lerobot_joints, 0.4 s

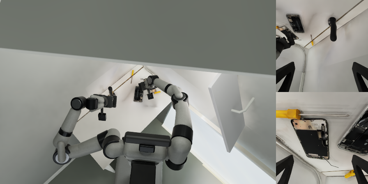R joints -73 2 -90 -52 -64 -36 -35, 539 2 69, 38 -5 -92, -28 94 -17, 89. L joints 48 78 110 -140 23 -67 -91, 274 247 319, 54 -4 -84, 1 100 -4, 89. Camera -149 34 1245, 47 3 -88, 10 -99 2
{"right_j1.pos": -72.7, "right_j2.pos": 2.1, "right_j3.pos": -89.6, "right_j4.pos": -52.2, "right_j5.pos": -64.0, "right_j6.pos": -36.2, "right_j7.pos": -35.4, "right_grip.pos": 99, "left_j1.pos": 48.4, "left_j2.pos": 78.3, "left_j3.pos": 109.6, "left_j4.pos": -139.8, "left_j5.pos": 23.4, "left_j6.pos": -67.4, "left_j7.pos": -90.8, "left_grip.pos": 99}

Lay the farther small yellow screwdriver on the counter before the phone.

{"right_j1.pos": -73.4, "right_j2.pos": -1.1, "right_j3.pos": -89.3, "right_j4.pos": -41.9, "right_j5.pos": -77.5, "right_j6.pos": -47.9, "right_j7.pos": -21.5, "right_grip.pos": 37, "left_j1.pos": 48.4, "left_j2.pos": 78.3, "left_j3.pos": 109.6, "left_j4.pos": -139.8, "left_j5.pos": 23.4, "left_j6.pos": -67.4, "left_j7.pos": -90.8, "left_grip.pos": 99}
